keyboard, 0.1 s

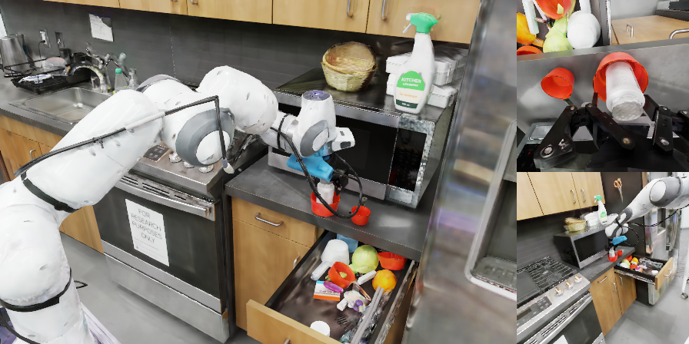R 217 656 1084, 20 96 22, -75 0 66, 72. Camera 736, 0 48 88, 100 0 0

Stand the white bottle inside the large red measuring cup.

> r16 s1
